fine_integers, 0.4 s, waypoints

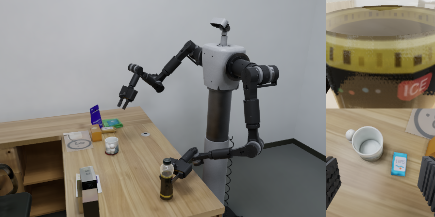R 648 -214 304, 53 19 -83, 33 -95 0, 58. L 566 458 115, 81 58 -14, 58 -81 0, 67. Camera 1035 1673 983, -32 -88 -34, -94 35 0
64831,-21426,30386,-28676,-4787,-8866,5806,56586,45784,11508,-20107,-6410,-17426,6696

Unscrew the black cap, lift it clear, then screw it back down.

64711,-21423,30000,-28670,-4765,-8892,5846,56622,45873,11507,-20094,-6421,-17435,2559
